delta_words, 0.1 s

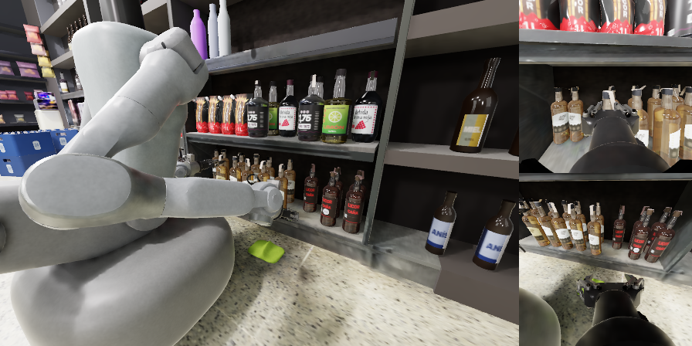R 89 390 688, 27 59 76, 95 -3 -32, 97. L -237 286 1214, 63 0 77, 77 0 -63, 28. Camera 517, 0 29 96, 100 0 0

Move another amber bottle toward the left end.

L up 15 away 1 tipright 1 close 28
